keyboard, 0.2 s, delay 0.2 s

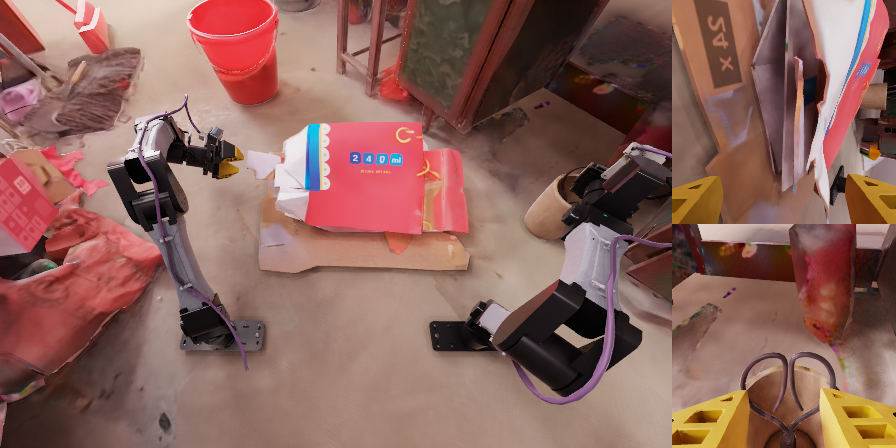R 585 493 409, 64 28 72, 75 0 -67, 32. L -295 631 581, 87 46 19, 48 -87 -7, 59. Camera 770, -1 86 51, 100 1 0

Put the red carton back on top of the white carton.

esc
